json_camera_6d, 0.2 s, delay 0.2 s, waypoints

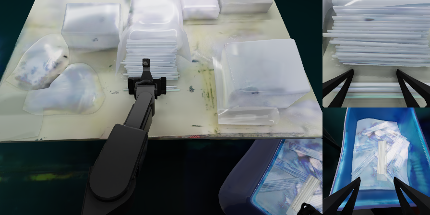R 617 425 753, 41 -10 91, 75 60 -27, 77. L -56 -105 777, -4 -35 94, 100 -2 3, 100. Camera 1280, 2 -43 -90
{"right": {"position": [0.617, 0.425, 0.753], "rotation": [0.518, -0.794, -0.317, 0.752, 0.600, -0.274], "gripper": 0.077}, "left": {"position": [-0.056, -0.105, 0.777], "rotation": [-0.006, -0.937, -0.349, 0.999, -0.018, 0.032], "gripper": 0.100}}

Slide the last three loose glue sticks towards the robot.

{"right": {"position": [0.528, 0.371, 0.674], "rotation": [0.268, -0.924, -0.274, 0.942, 0.311, -0.125], "gripper": 0.078}, "left": {"position": [-0.053, -0.088, 0.780], "rotation": [-0.008, -0.964, -0.267, 0.999, -0.017, 0.034], "gripper": 0.100}}
